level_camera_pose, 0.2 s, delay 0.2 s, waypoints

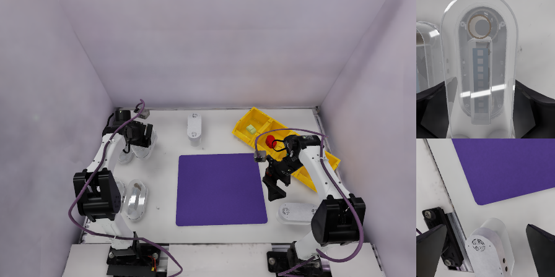R 234 831 313, -54 82 -17, 30 38 88, 94. L -306 858 550, 16 80 57, 96 0 -27, 62. Camera 989, -1 84 55, 100 1 0
R559708328446582483530538588094 L423715388516580557596500473062

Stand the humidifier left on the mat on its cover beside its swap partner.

R571709319462591487521523595095 L421726385517584552596499471020
